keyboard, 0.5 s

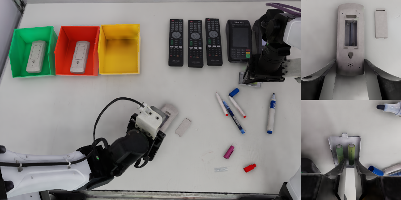R 291 685 385, 10 99 -3, -21 -1 -98, 14. L -24 684 202, 49 56 67, 80 0 -60, 49. Camera 703, -3 91 42, 100 4 0

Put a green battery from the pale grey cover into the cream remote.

R> x1 L> x18
